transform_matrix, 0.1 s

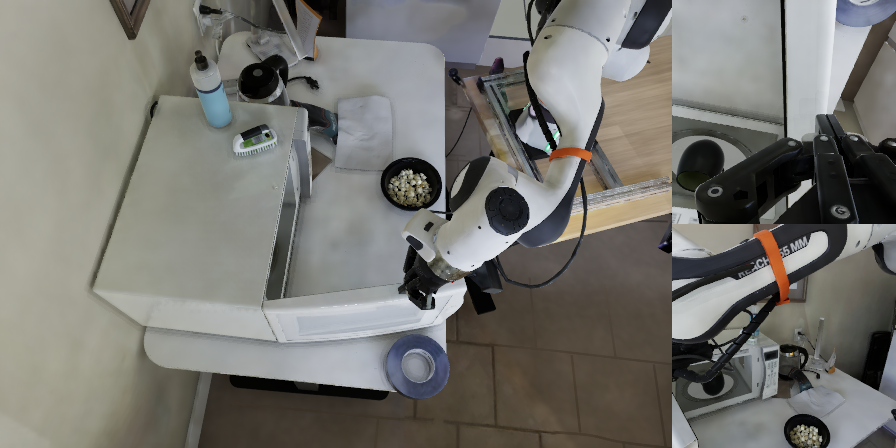R 578 453 355, 28 -5 -96, 13 99 -2, 4. Camera 782 720 1275, -10 -43 -90, -97 23 0
matrix: -0.952 0.130 0.278 0.578 0.120 0.991 -0.053 0.453 -0.282 -0.018 -0.959 0.355; gripper: 0.004

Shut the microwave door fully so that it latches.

matrix: -0.975 0.085 0.203 0.572 0.084 0.996 -0.013 0.495 -0.204 0.005 -0.979 0.322; gripper: 0.000
